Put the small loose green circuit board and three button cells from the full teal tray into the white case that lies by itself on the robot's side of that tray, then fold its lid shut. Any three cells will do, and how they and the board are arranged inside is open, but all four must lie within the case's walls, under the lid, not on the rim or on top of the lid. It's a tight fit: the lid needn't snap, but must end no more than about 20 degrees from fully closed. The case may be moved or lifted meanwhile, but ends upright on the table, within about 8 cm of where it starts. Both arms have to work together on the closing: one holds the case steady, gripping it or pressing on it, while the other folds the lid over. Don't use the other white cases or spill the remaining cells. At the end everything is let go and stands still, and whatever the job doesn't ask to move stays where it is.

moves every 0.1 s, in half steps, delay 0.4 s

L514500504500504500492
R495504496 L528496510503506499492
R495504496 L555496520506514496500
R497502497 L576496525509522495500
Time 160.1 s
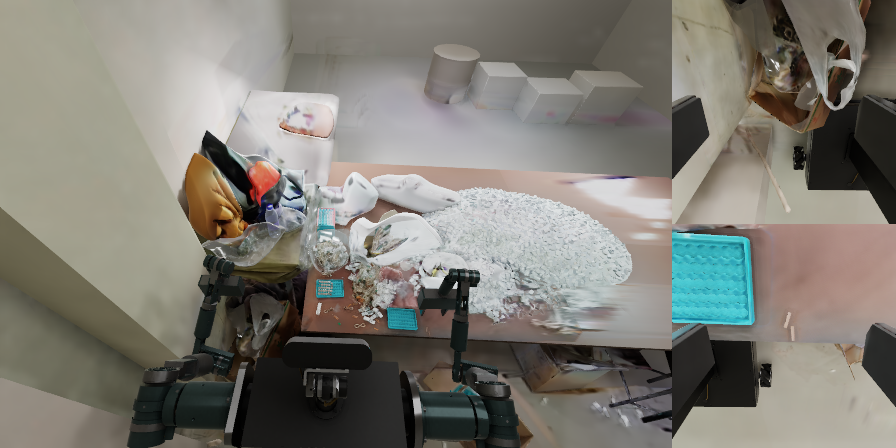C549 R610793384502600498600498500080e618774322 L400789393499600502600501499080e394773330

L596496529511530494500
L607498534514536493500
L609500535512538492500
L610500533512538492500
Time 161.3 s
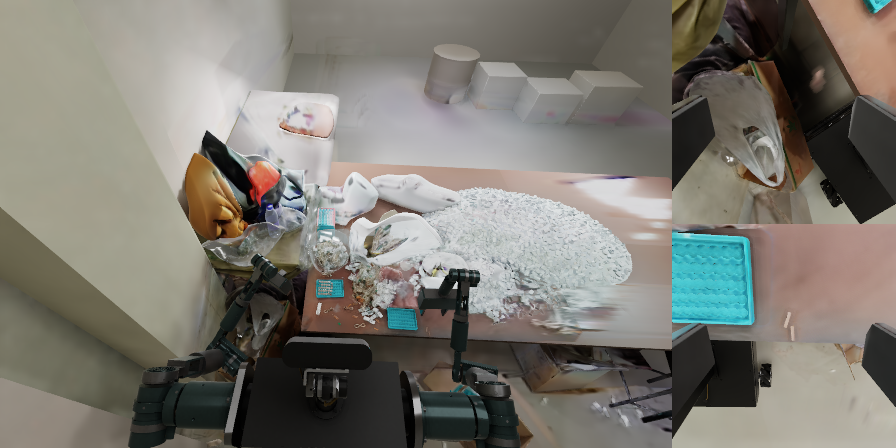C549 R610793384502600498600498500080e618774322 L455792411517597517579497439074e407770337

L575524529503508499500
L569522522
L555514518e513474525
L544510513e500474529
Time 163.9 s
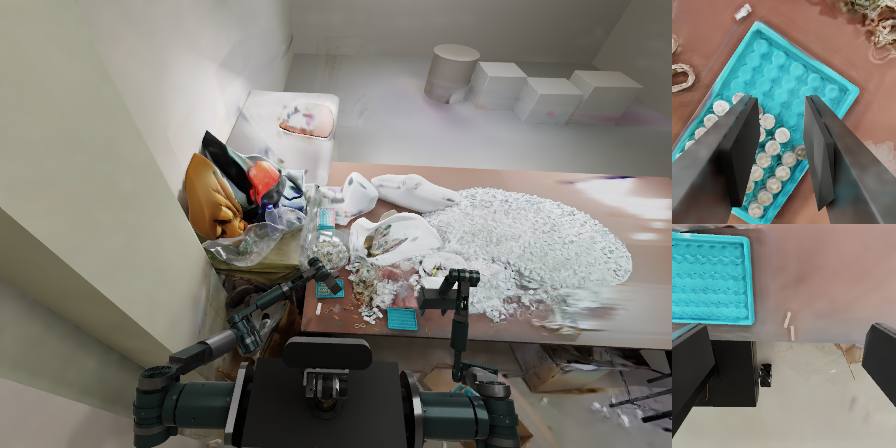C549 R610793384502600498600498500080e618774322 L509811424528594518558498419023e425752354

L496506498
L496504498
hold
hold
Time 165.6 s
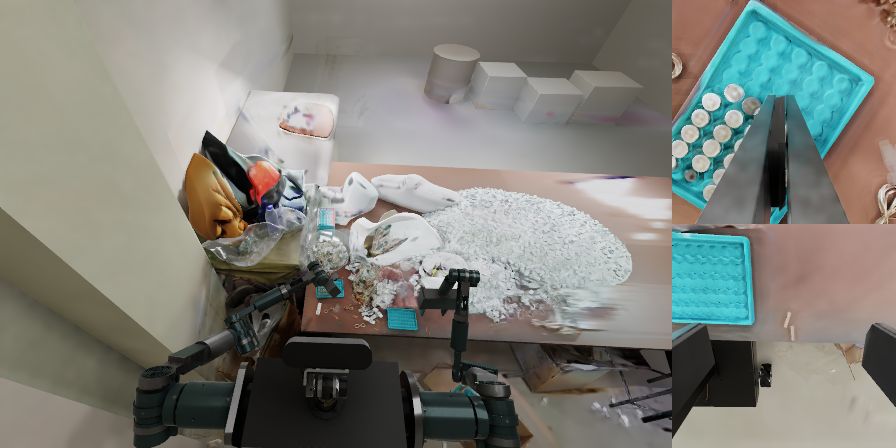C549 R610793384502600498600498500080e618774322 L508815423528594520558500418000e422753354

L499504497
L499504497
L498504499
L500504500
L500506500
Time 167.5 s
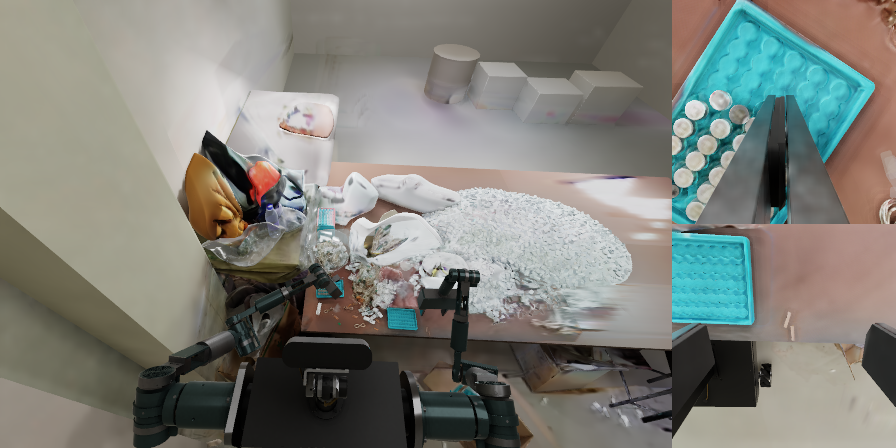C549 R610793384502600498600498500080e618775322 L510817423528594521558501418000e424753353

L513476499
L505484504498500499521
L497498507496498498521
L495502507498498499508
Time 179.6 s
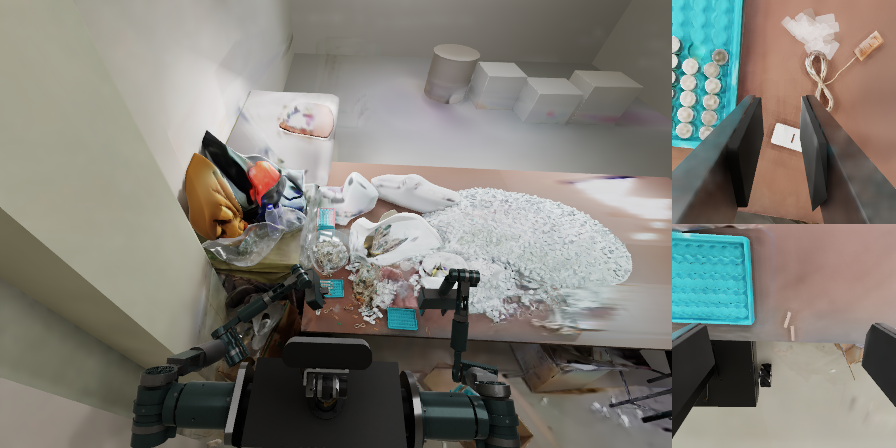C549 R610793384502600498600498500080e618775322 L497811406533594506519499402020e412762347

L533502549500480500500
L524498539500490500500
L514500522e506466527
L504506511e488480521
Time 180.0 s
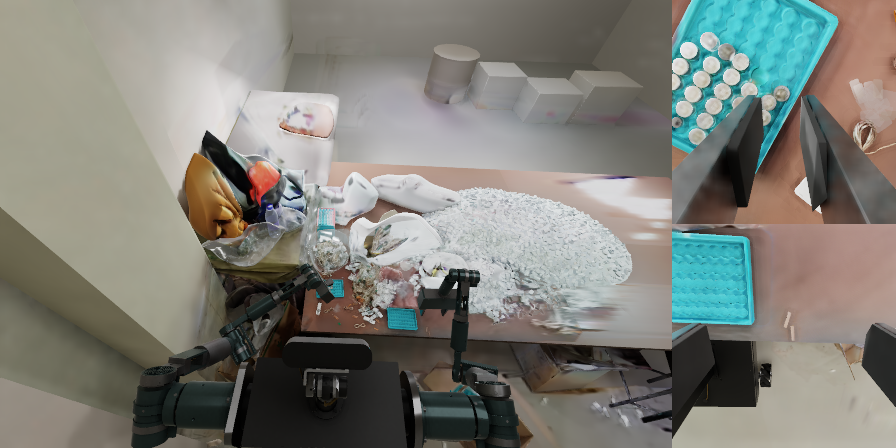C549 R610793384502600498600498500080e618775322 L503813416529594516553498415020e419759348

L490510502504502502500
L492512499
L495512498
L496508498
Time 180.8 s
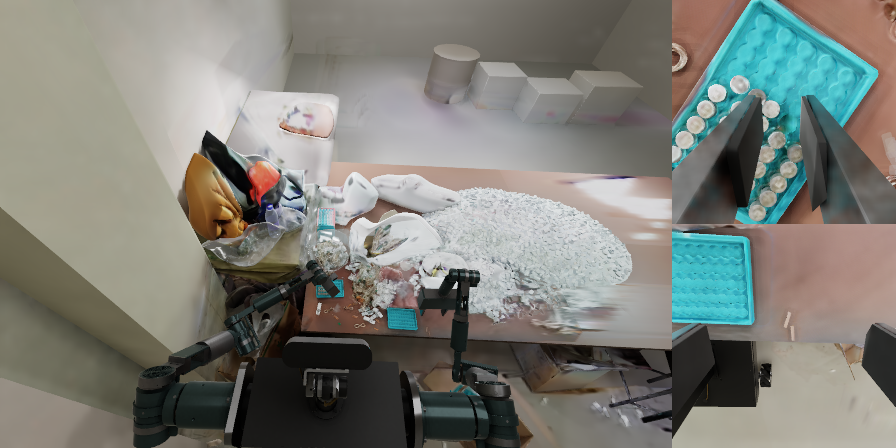C549 R610793384502600498600498500080e618775322 L506815423528594519558499419019e422754353

hold
L496502498502500501481
L495504496502500501481
L493508495
L493510497
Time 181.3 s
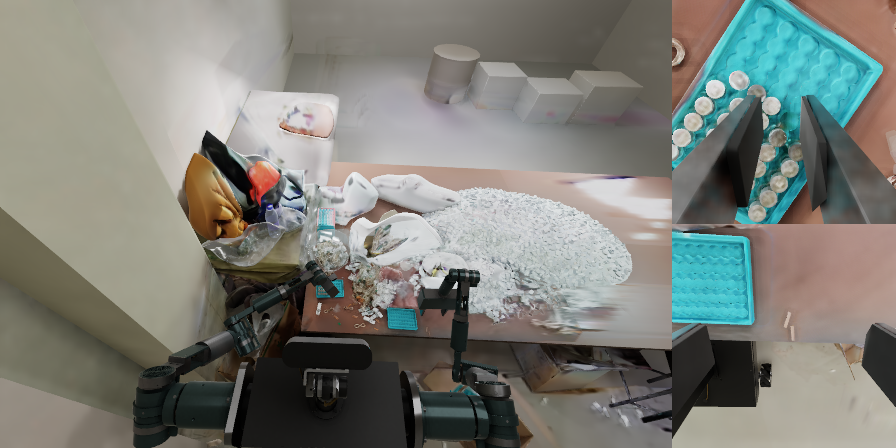C549 R610793384502600498600498500080e618775322 L506815423528594519558499419019e422754353

L496510498
L500508500
L506504501
L512502499
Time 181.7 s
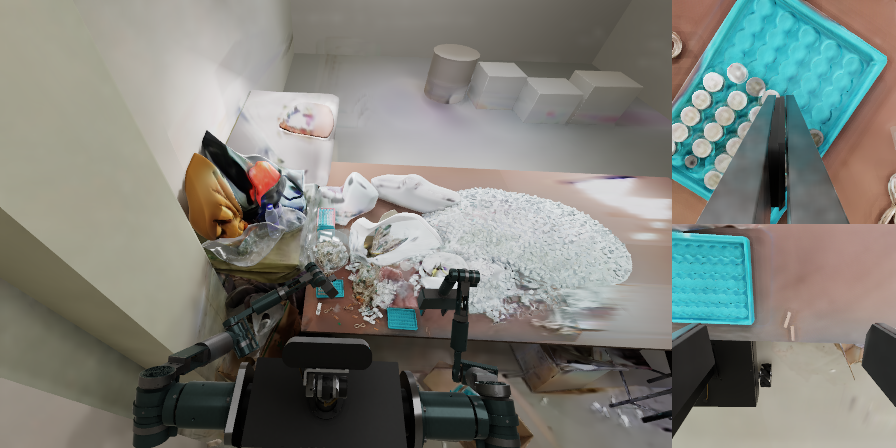C549 R610793384502600498600498500080e618775322 L505817422527594520558500419000e421755352

L521502498
L531502499
L536500498
L534502498
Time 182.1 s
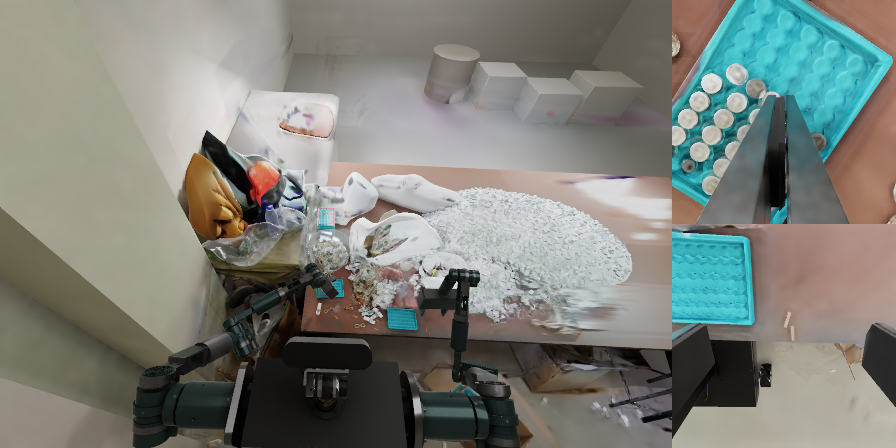C549 R610793384502600498600498500080e618775322 L506817423528594520558501419000e421755352

L527500499
L518500499e511484509
L513490499e506484511
L509480500
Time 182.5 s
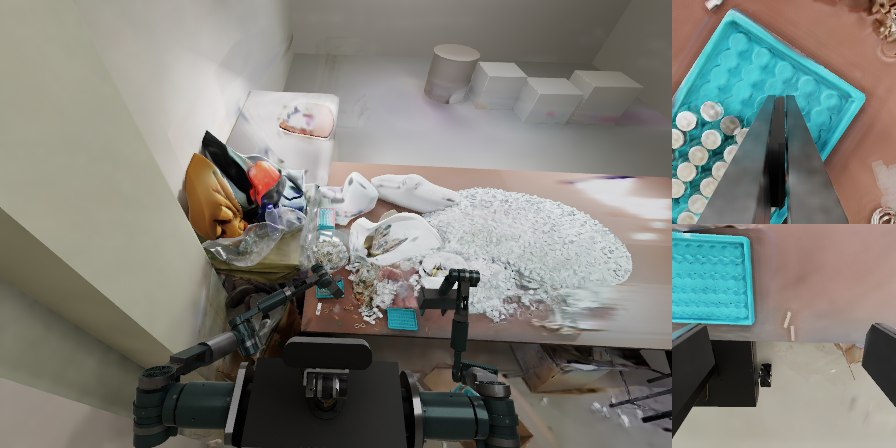C549 R610793384502600498600498500080e618775322 L512817423528594521558501418000e426753352

L503486503498500499521
L497498507496498498521
L496500505498498499508
hold
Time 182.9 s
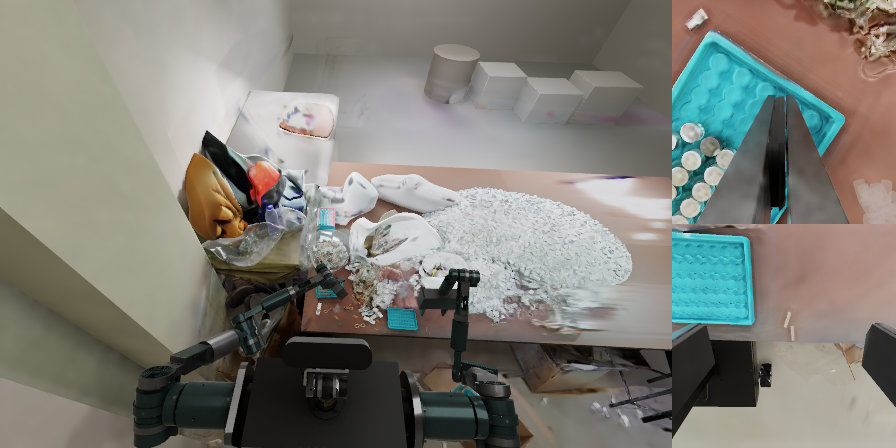C549 R610793384502600498600498500080e618775322 L515817422528594520558500419000e429750353

L498506499
L495514498502502501500
L493514497
L493512497
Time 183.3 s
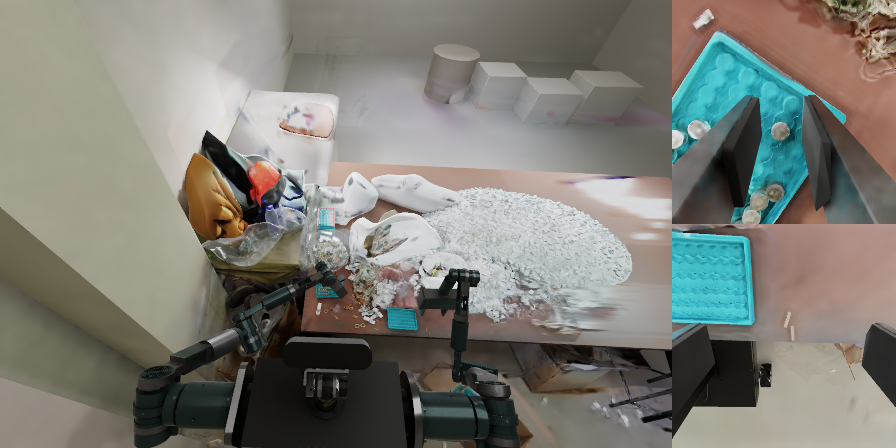C549 R610793384502600498600498500080e618775322 L515816423528594518559499419022e429750354

L496506498
hold
hold
hold
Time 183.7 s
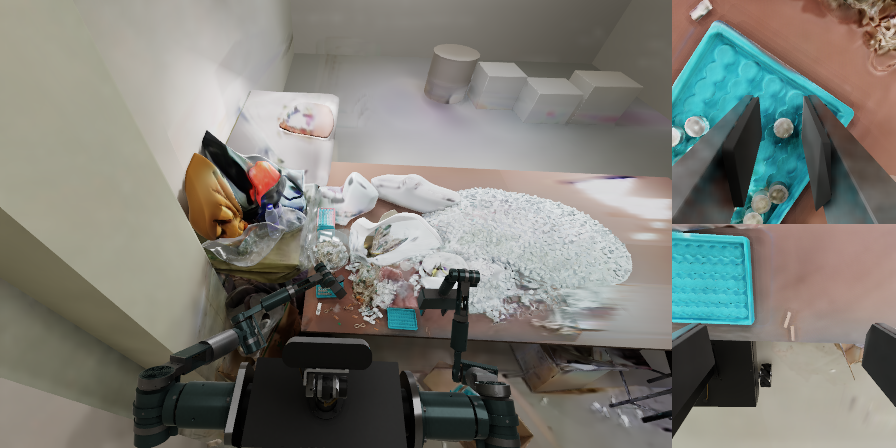C549 R610793384502600498600498500080e618775322 L514818423528594519558499419022e428750354

L500500500500500500495
L500500500502500501495
L500500500500500500492
L500500500500500500492
L500500500500500500494
L502500501500500500495
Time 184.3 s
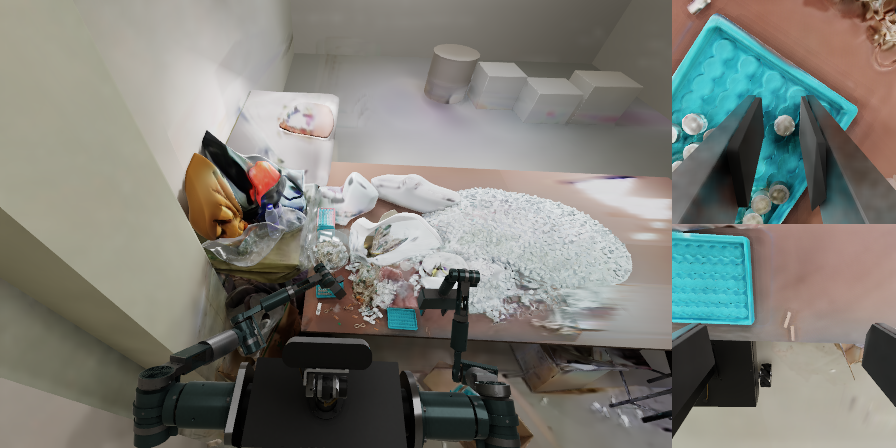C549 R610793384502600498600498500080e618775322 L514818422527594519558500419019e428751354

L500500500500500500495
L500500500500500500495
L500500500500500500495
L500500500500500500506
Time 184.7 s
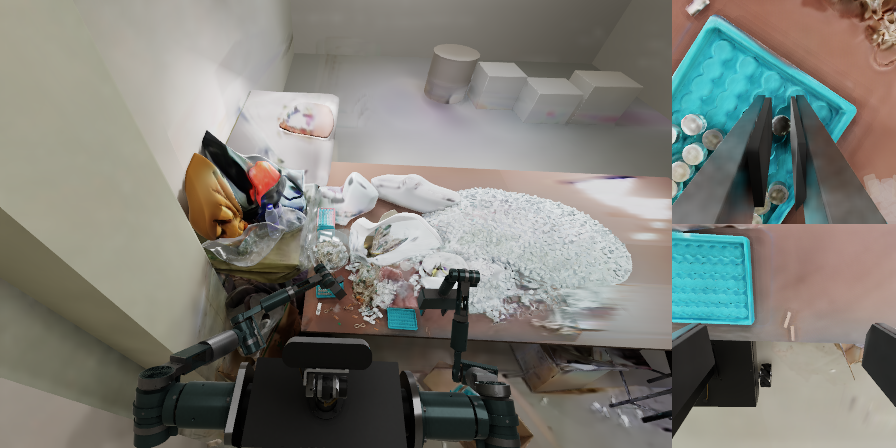C549 R610793384502600498600498500080e618775322 L514818422527594519558500418009e428751353

hold
L500488500
L501476498
L493470490502518501500
L485468480503536499500
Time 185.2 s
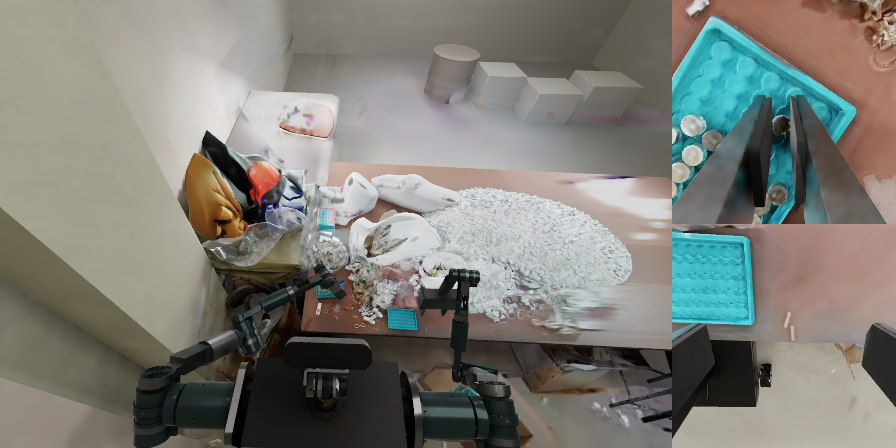C549 R610793384502600498600498500080e618775322 L514818422528594519558500418009e428751353

L470480469504548500500
L460494458504556500500
L457502455504558500500
L457506455504558500500e453522488
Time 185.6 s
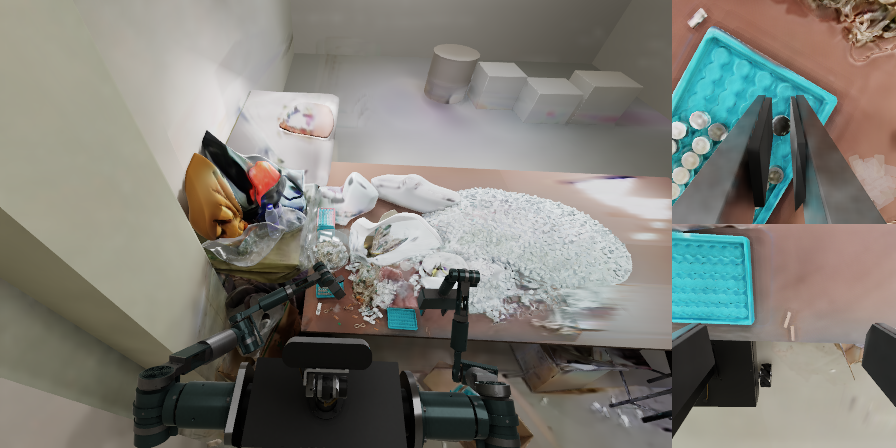C549 R610793384502600498600498500080e618775322 L513814420529594517549500413009e425751354

L457504453504558500500e461522485
L460504452504558500500
L458504455504538500500
L458504457502518501500
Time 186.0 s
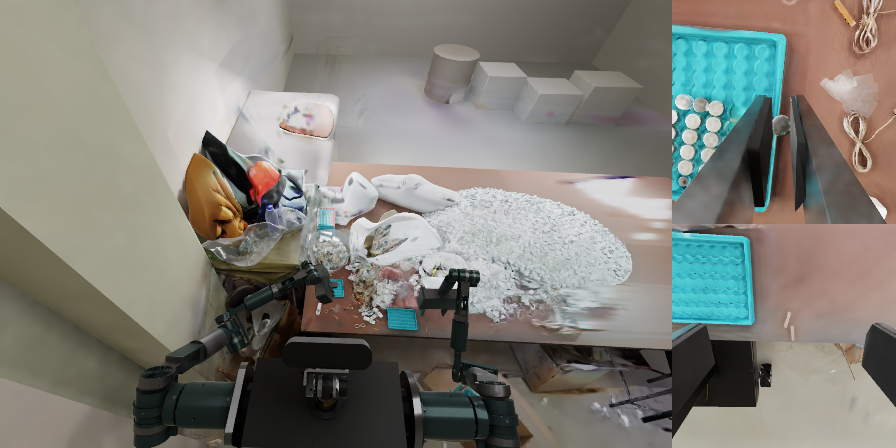C549 R610793384502600498600498500080e618775322 L506812412535593506509504400009e413753355

L471504467500506500500e483534469
L480502480e499534469
L493508486496494500500
L495516496492488503500
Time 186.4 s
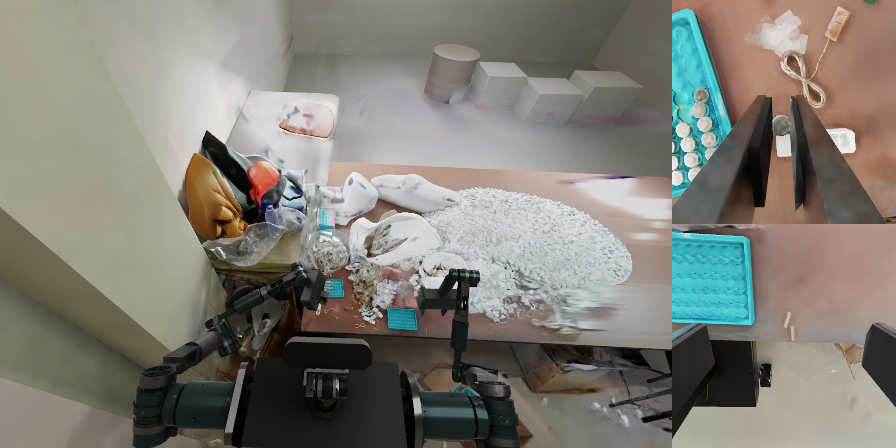C549 R610793384502600498600498500080e618775322 L497812402536593497475507404009e405757352

L496514500494486504500
L497512501495490502500
L498510499495494502500e515510491
L498506499497494501500e513510490
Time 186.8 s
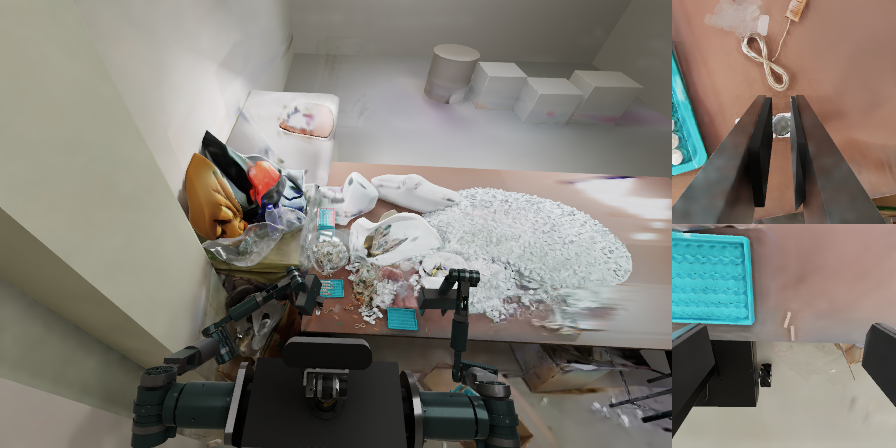C549 R610793384502600498600498500080e618775322 L493814397535594495475505403009e403762348

hold
hold
hold
hold
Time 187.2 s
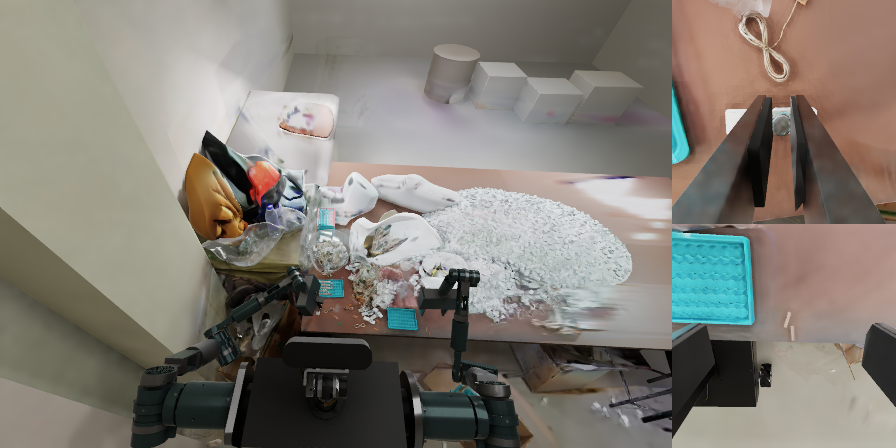C549 R610793384502600498600498500080e618775322 L493816397533594494482500402009e404763347

L500494504504510500500
L501490507510520498500
L501496503503506499500
L499504497495490502500
L499508497495488502500
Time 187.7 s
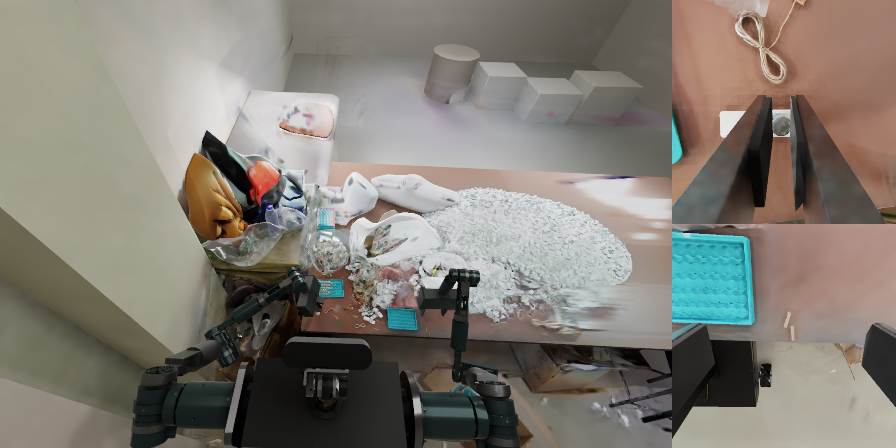C549 R610793384502600498600498500080e618775322 L493816397533594494482500402009e405763346

L500506496496492500500
hold
hold
hold
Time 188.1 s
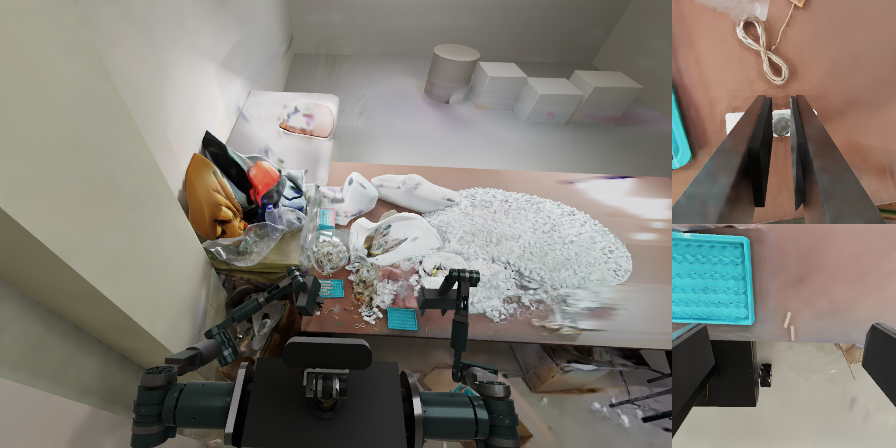C549 R610793384502600498600498500080e618775322 L493816397534594494480501402009e405763347

hold
L501496503504508500500
L502490505510518498500
L501496503504506500500
L498504499495490502500
L499506497495490502500
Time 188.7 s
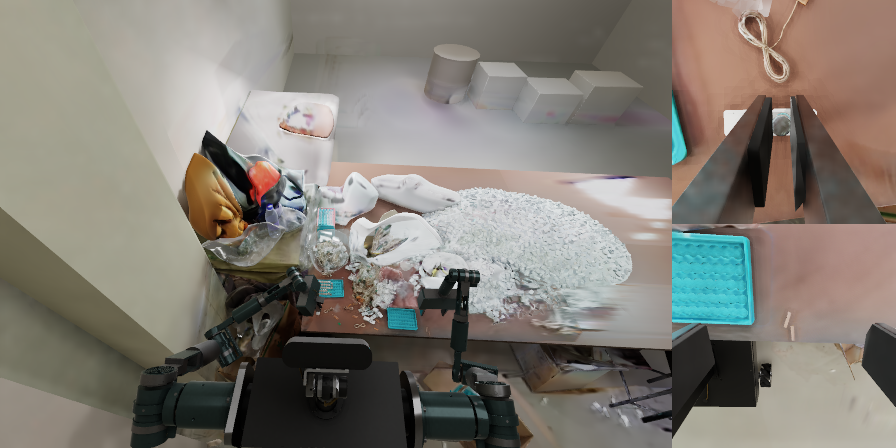C549 R610793384502600498600498500080e618775322 L493816397534594494481501402009e405763346

L499504497496492500500
hold
hold
hold
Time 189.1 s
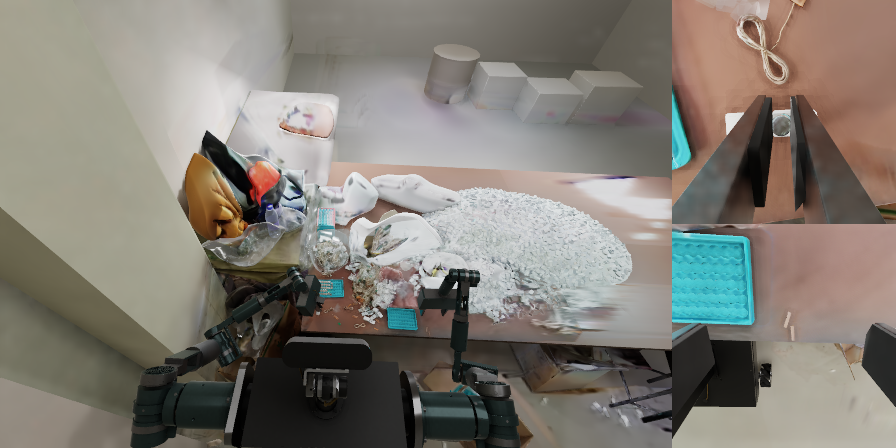C549 R610793384502600498600498500080e618775322 L493816397533594494480501402009e405763347

hold
L501496503504508500500
L502490505510518498500
L501496503503506499500
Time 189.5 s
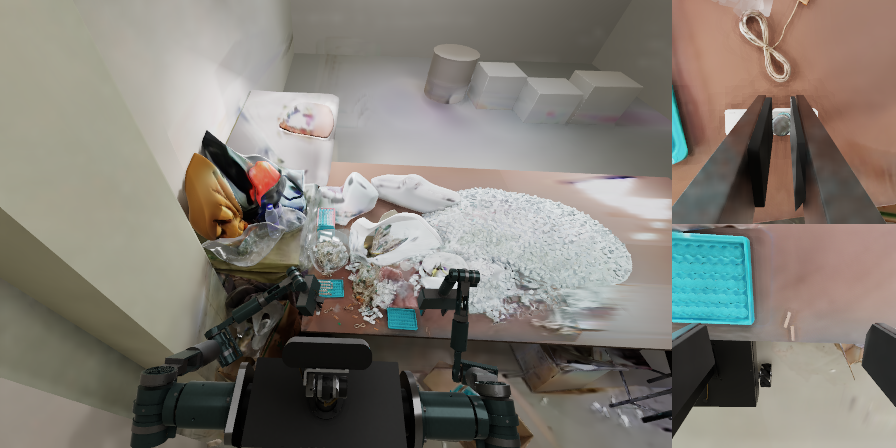C549 R610793384502600498600498500080e618775322 L493816397533594494483500402009e405763346

L499504497496490500500
L497506497495490502500
L499504497497492503500
hold
hold
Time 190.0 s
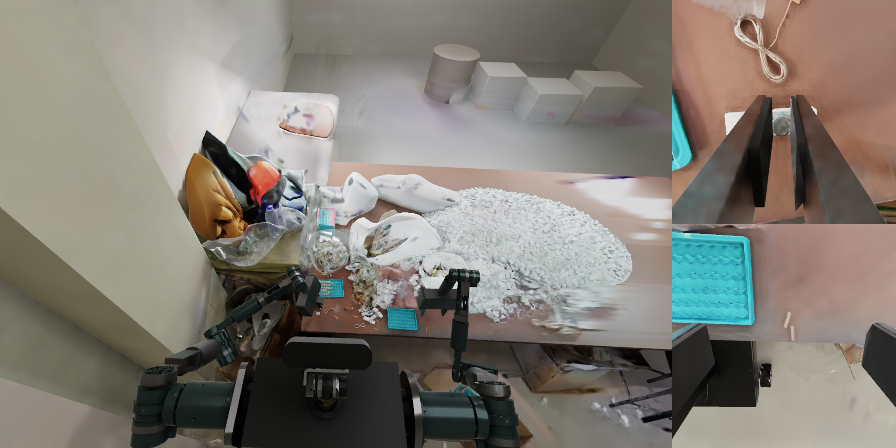C549 R610793384502600498600498500080e618775322 L493816397534594494478502402009e404763347

hold
hold
L500500500500500500514
L500500500500500500510
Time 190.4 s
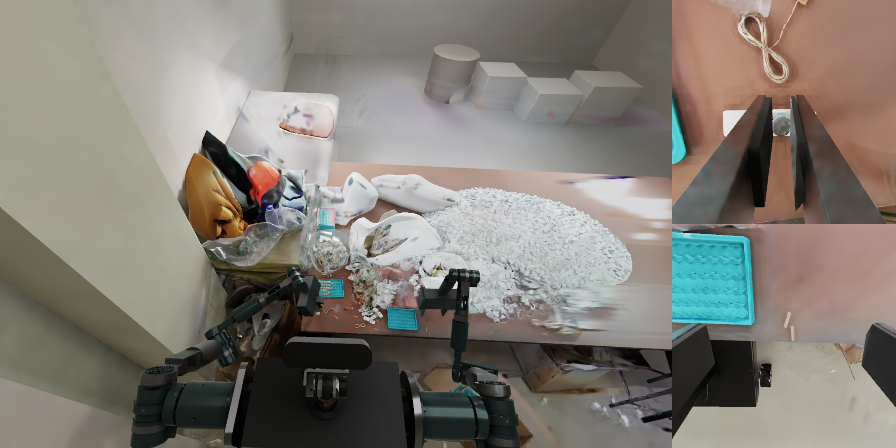C549 R610793384502600498600498500080e618775322 L493816397533594494483500401009e405763346

hold
hold
hold
hold
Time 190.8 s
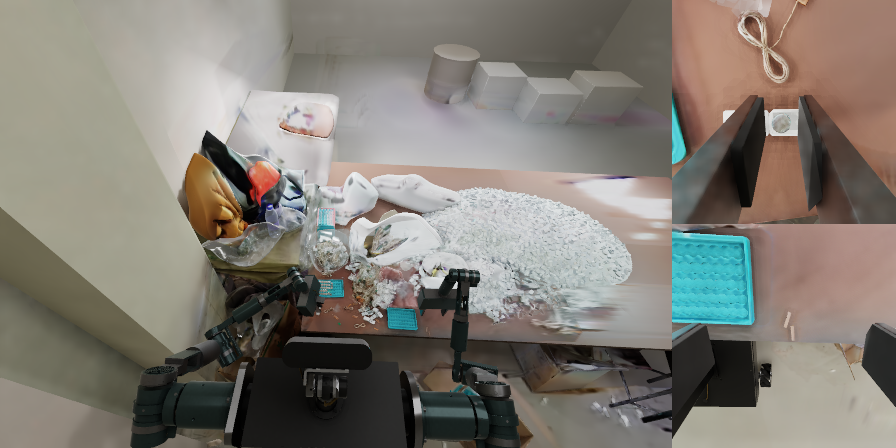C549 R610793384502600498600498500080e618775322 L493816397533594494483500401019e405763346

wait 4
L500488500
L499476502500498500500
L506474516500482500500
L512472527498466499500
L519484537499458497500
L524496545501452498500
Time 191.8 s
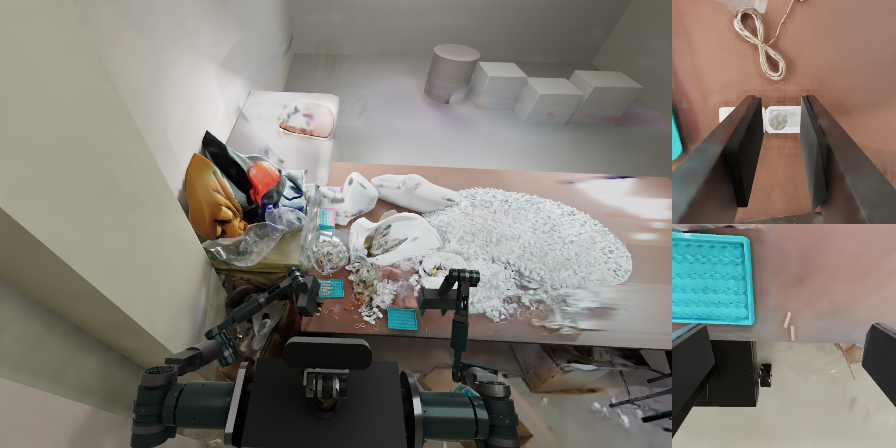C549 R610793384502600498600498500080e618775322 L492816397532594494483499401020e405763346

L524502544500452500500
L524502545498452499500
L524502545498452499500e527484512
L525504546498450499500e527478518
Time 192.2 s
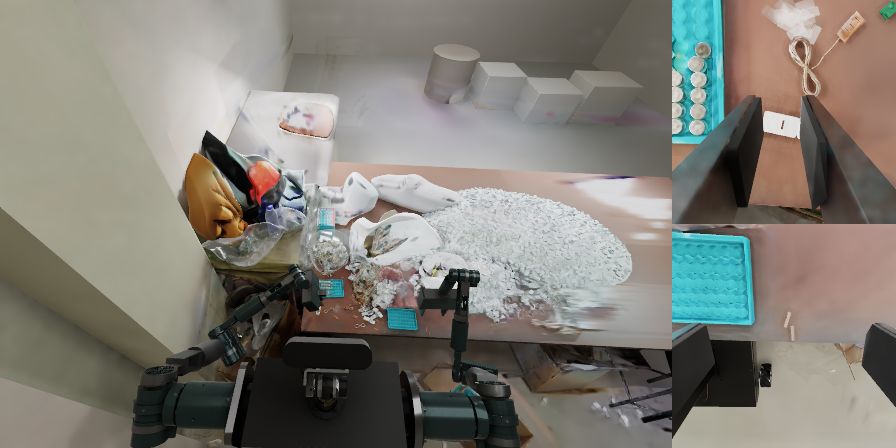C549 R610793384502600498600498500080e618775322 L495811404533594503510499400020e409763347

L521504551500466500500
L526502551500480500500
L521500538500490500500
L514500524e506466527
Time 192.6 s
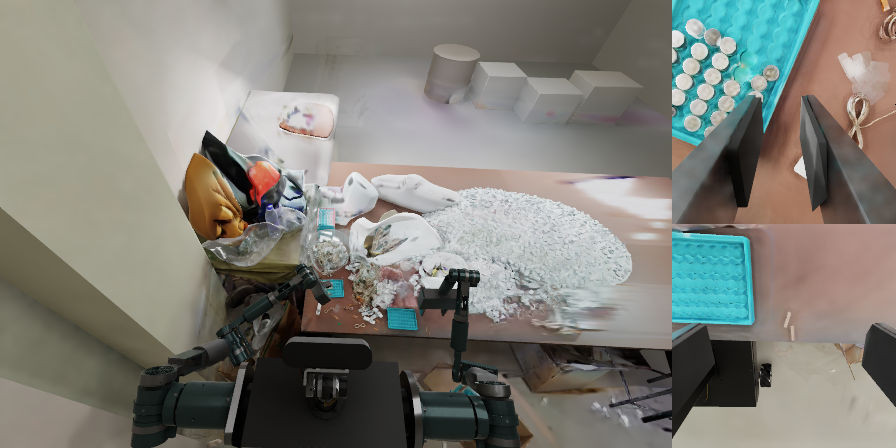C549 R610793384502600498600498500080e618775322 L500812414530594514547498412019e416761347

L502506510e488478521
L489510504503502503500
L492512499
L495510498
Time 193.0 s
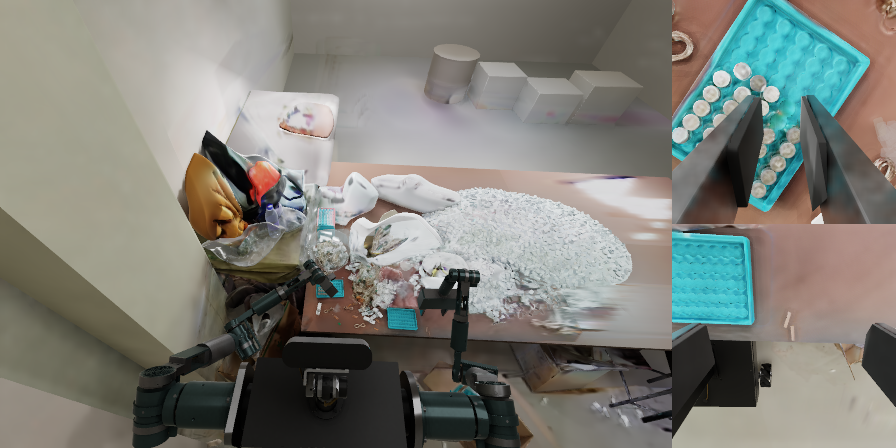C549 R610793384502600498600498500080e618775322 L505813422528594518558498419019e422756351

L496508498
L498506499
hold
hold
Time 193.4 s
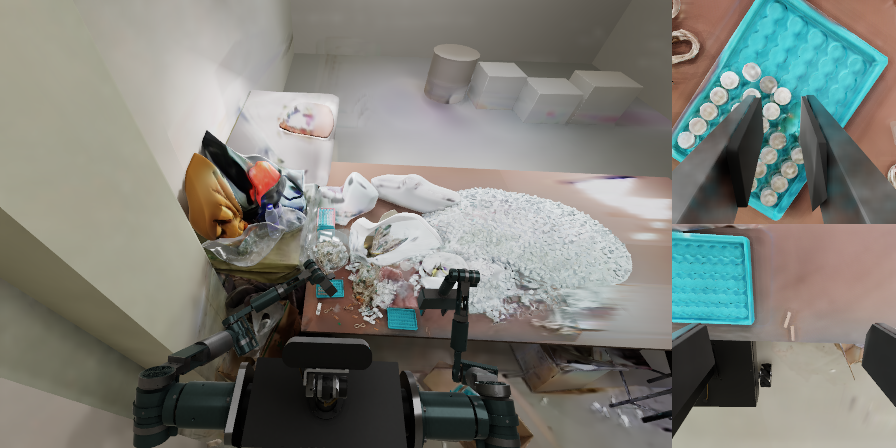C549 R610793384502600498600498500080e618775322 L503814424527594519558499419019e420754353

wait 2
L496502498502500501481
L493504497502500501481
L493508495
L493510495
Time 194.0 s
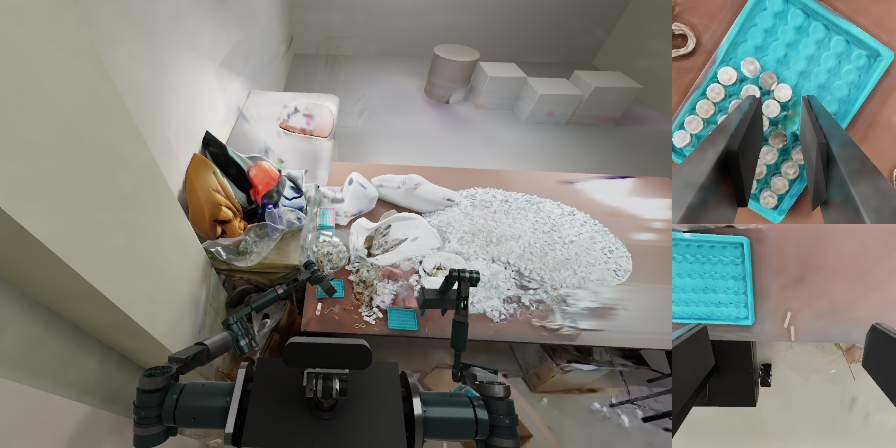C549 R610793384502600498600498500080e618775322 L503815423527594519558499419019e420755353

L496510498
L500508500
L504504500
L509502500
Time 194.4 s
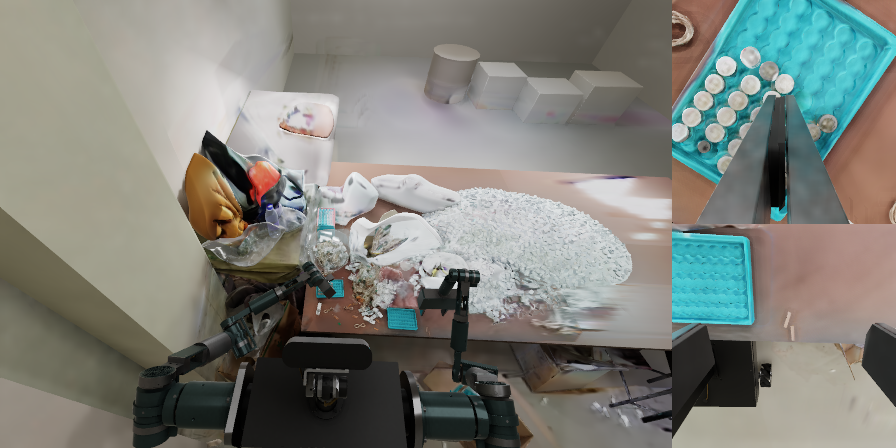C549 R610793384502600498600498500080e618775322 L502816423527594519558500418000e419756352

L521502498
L527502499
L534502498
L538502499
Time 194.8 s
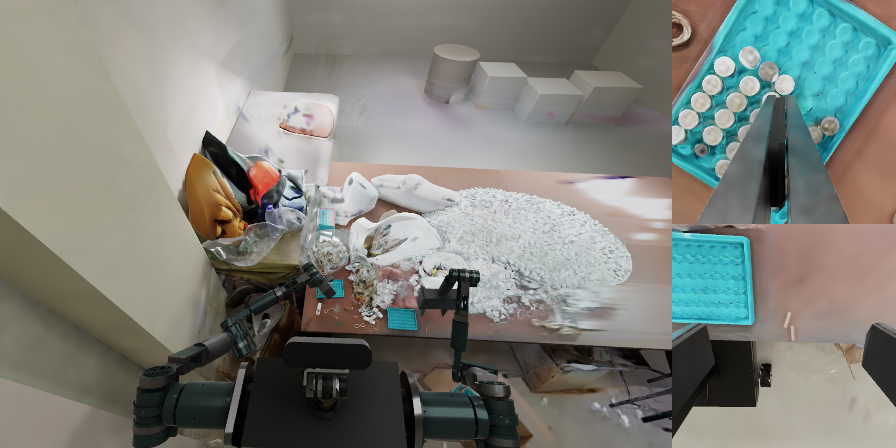C549 R610793384502600498600498500080e618775322 L503817423527594520558501418000e419756352

L538500499
L534500498
L522500499
L514500498e506488507
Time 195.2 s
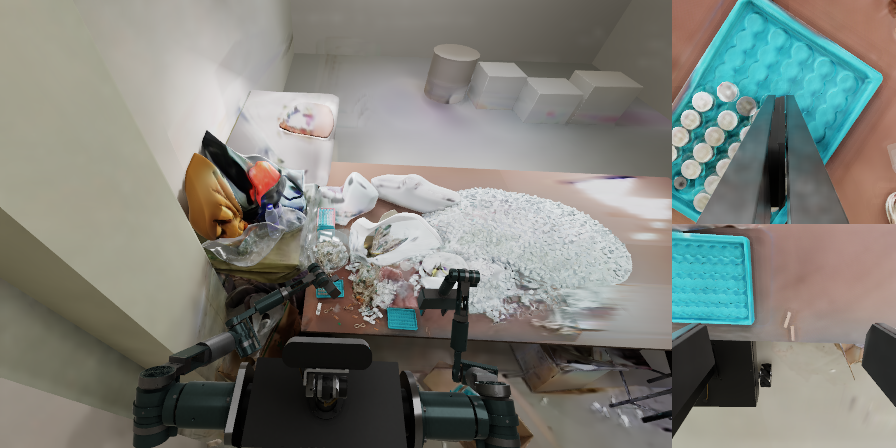C549 R610793384502600498600498500080e618775322 L509817423528594520558501418000e424754352

L512490499e502486510
L510480502
L503486503498500499521
L498496505496498498521
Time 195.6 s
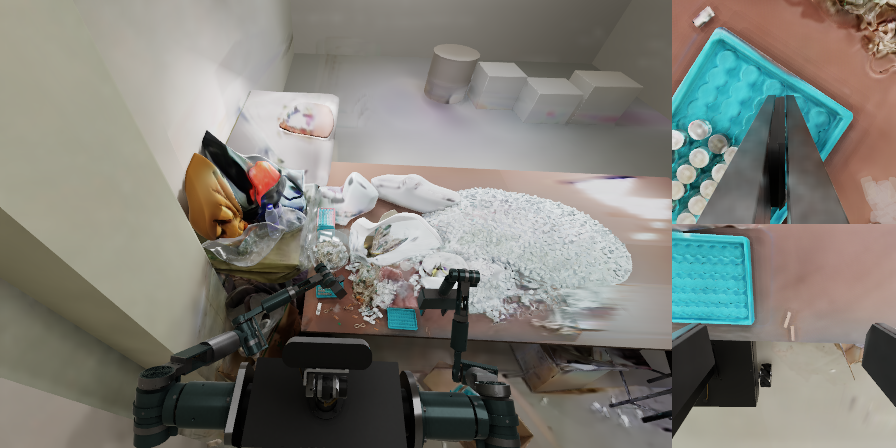C549 R610793384502600498600498500080e618775322 L515817423528594520558500418000e429751353

L498500504498498499508
hold
L496506498
L493512497502502501500
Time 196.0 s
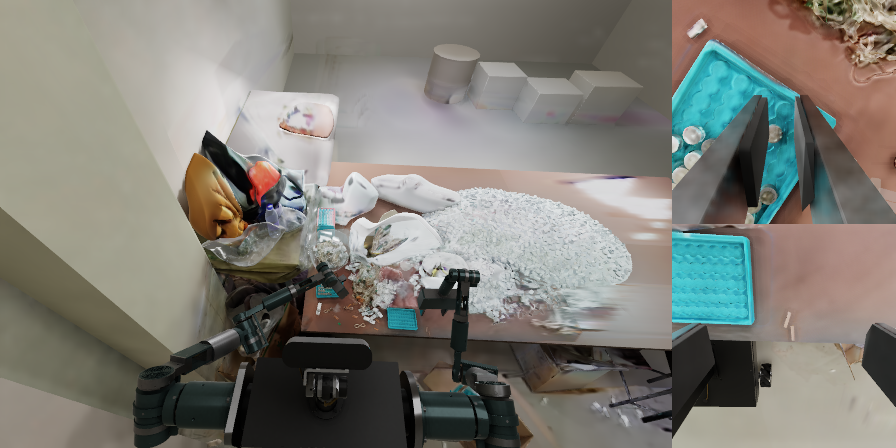C549 R610793384502600498600498500080e618775322 L516816422528594519558499418017e430749354

L493514497
L494512499
L496506498
hold
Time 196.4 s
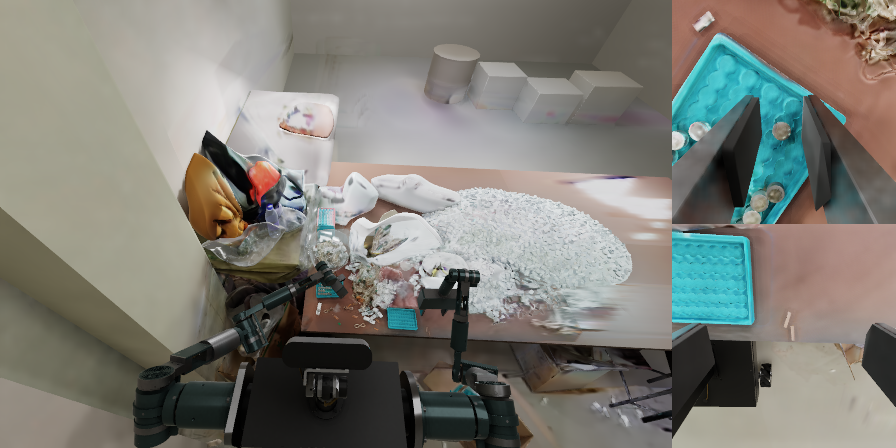C549 R610793384502600498600498500080e618775322 L515817423527594518558499419022e430749354

hold
hold
hold
L500500500502500501495
